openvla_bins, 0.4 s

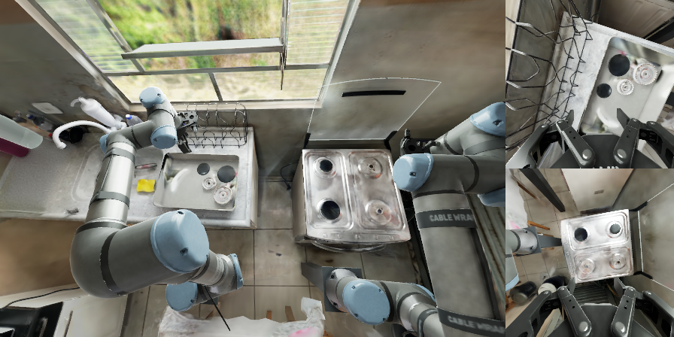R 510 20 672, 8 37 93, 20 -92 35, 80. L -297 -114 925, 8 37 93, 28 88 -38, 88. Camera 1083, -8 -37 -93

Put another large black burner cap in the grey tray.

128 128 128 128 128 128 234 219 132 149 128 132 138 255
